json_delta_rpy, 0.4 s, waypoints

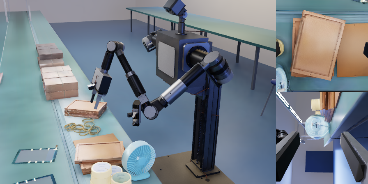R 342 -59 51, 51 86 1, 1 1 -100, 40. L 645 222 317, 34 0 -94, -1 -100 0, 82. Base. Head 0 49. Camera 936 1628 894, -33 -88 -34, -94 35 0

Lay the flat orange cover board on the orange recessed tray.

{"right": {"position": {"x": 28.9, "y": 96.8, "z": -48.5}, "rotation": {"roll": -0.4, "pitch": 0.4, "yaw": -2.8}}, "left": {"position": {"x": 0.0, "y": -0.1, "z": -0.1}}}
